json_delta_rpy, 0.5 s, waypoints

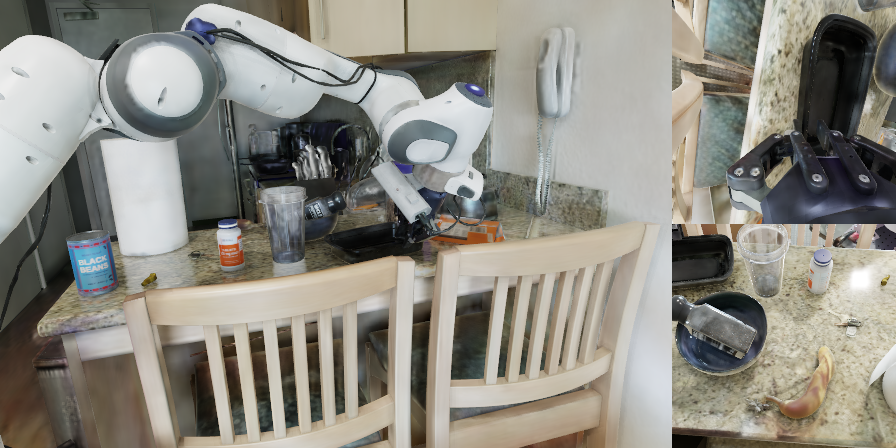R 695 -327 51, 35 44 -83, 51 65 56, 27. Camera -178 -560 325, 88 39 -26, 39 -92 -5

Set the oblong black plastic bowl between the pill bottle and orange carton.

{"arm": {"position": {"x": -27.4, "y": -19.9, "z": 79.3}, "rotation": {"roll": 0.1, "pitch": 1.3, "yaw": -0.1}}}
